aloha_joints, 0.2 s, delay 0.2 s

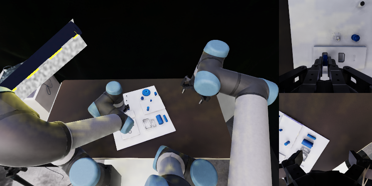R joints -203 -116 116 -88 -89 18, 329 -238 309, -1 3 -100, -65 -76 -1, 85. L joints -217 -91 140 -140 -90 -56, 360 147 55, 1 0 -100, 32 -95 0, 9. Camera -87 9 934, 57 2 -82, 1 -100 -1
[-3.793, -1.582, 2.450, -2.439, -1.566, -0.978, 0.10, -3.545, -2.025, 2.023, -1.544, -1.553, 0.307, 1.00]

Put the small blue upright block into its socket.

[-3.791, -1.568, 2.455, -2.456, -1.567, -0.976, 0.00, -3.545, -2.025, 2.023, -1.544, -1.553, 0.307, 1.00]
